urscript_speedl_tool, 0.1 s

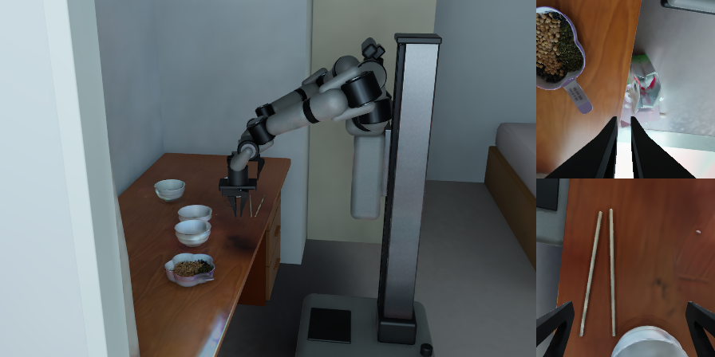R -84 719 1990, -3 98 -18, -100 -5 -6, 89. L -82 636 1468, 0 100 0, 100 0 1, 10. Camera 845, 0 34 94, 100 0 0

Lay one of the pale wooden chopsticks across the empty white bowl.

speedl(in_tool([-0.031, -0.059, 0.044, 0.09, -0.28, 0.04]), a=5) # right
rq_move(2) # right
speedl(in_tool([0.000, 0.000, 0.000, 0.00, 0.00, 0.00]), a=5) # left
rq_move(223) # left
